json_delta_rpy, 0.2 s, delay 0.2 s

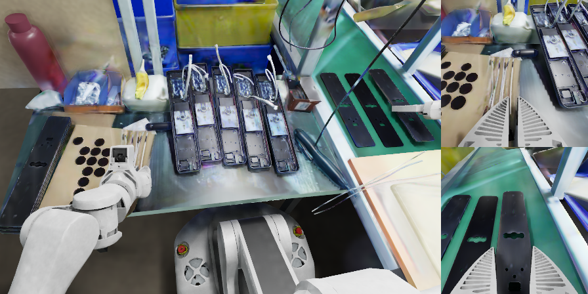R 560 -619 39, 67 -2 -74, -3 -100 0, 71. L 433 326 27, 66 -8 -74, -11 -99 1, 14. Camera 35 212 706, 54 -16 -82, -17 -98 7

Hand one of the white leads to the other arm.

{"right": {"position": {"x": 1.3, "y": -1.6, "z": 2.9}, "rotation": {"roll": -0.4, "pitch": -0.2, "yaw": 0.0}, "grip": 0.26}, "left": {"position": {"x": 4.3, "y": 1.3, "z": -1.4}, "grip": 0.13}}
